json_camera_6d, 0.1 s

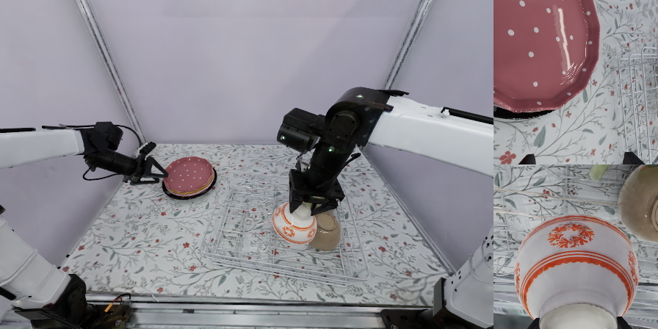R 130 104 443, -14 77 63, 99 14 4, 48. L -289 42 629, 66 37 65, 75 -34 -57, 58. Camera 579, -1 -77 -64
{"right": {"position": [0.130, 0.104, 0.443], "rotation": [0.055, -0.627, 0.777, 0.989, 0.140, 0.043], "gripper": 0.048}, "left": {"position": [-0.289, 0.042, 0.629], "rotation": [-0.010, -0.863, 0.505, 0.749, -0.341, -0.567], "gripper": 0.058}}

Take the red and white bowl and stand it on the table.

{"right": {"position": [0.111, 0.067, 0.427], "rotation": [0.017, -0.638, 0.769, 0.900, 0.345, 0.266], "gripper": 0.004}, "left": {"position": [-0.252, 0.022, 0.587], "rotation": [0.044, -0.972, 0.233, 0.646, -0.151, -0.749], "gripper": 0.060}}
